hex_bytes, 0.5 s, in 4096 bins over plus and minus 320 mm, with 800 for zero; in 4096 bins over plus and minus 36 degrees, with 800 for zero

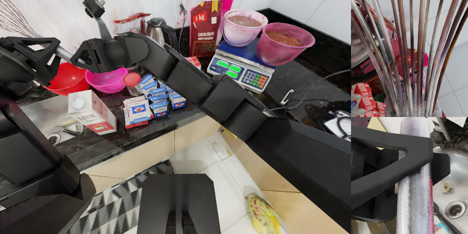R -244 190 275, -99 15 -5, 3 50 87, 25. L -298 167 300, 40 -1 92, 42 -89 -19, 21. Base. Camera 503, 0 87 50, 100 0 0

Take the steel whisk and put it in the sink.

7F47F77FE8137E77F271680B7E680781E80D7D6FFF800800800
